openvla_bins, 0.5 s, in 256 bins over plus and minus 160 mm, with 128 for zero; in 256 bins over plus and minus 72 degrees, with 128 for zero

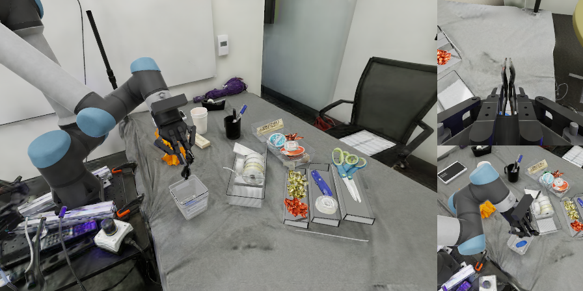R -93 35 619, 42 91 -1, -82 37 -44, 14. Camera 616, -7 -82 -57

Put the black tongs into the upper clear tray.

129 128 127 128 128 128 1
